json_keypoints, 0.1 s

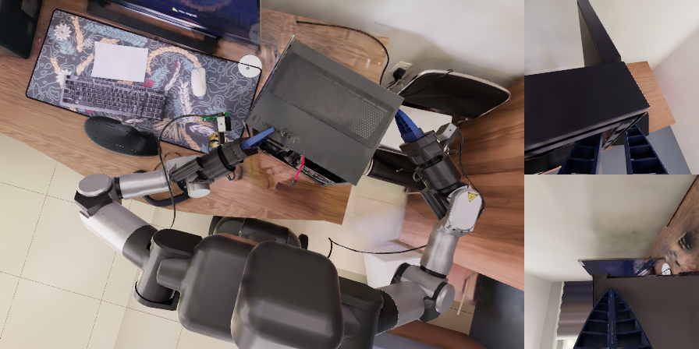R 521 -257 353, 69 72 0, 0 0 -100, 0. L 372 69 370, 61 -69 38, -27 27 93, 23. Camera 215 54 1076, 6 1 -100, 26 -96 0
{"right": {"points": [438.6, -343.6, 353.5, 521.4, -256.6, 363.0, 521.3, -256.6, 343.0]}, "left": {"points": [298.0, 151.6, 324.3, 366.0, 74.2, 389.4, 377.6, 62.9, 349.8]}}

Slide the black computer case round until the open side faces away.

{"right": {"points": [438.3, -342.2, 353.6, 520.5, -254.8, 363.2, 520.5, -254.8, 343.2]}, "left": {"points": [299.8, 135.3, 322.6, 369.9, 53.3, 376.0, 375.0, 48.0, 357.4]}}
